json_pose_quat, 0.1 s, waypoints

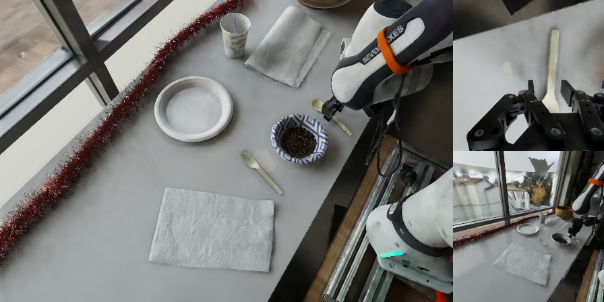R 269 -218 20, 0 -1 -100, 28 96 -1, 45. Camera 260 346 735, 25 -37 -90, -84 -55 0
{"arm": {"position": [0.269, -0.218, 0.020], "rotation": [0.002, 0.141, 0.990, -0.005], "gripper": 0.045}}

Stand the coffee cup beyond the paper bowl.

{"arm": {"position": [0.278, -0.216, 0.084], "rotation": [-0.035, 0.093, 0.995, 0.003], "gripper": 0.084}}
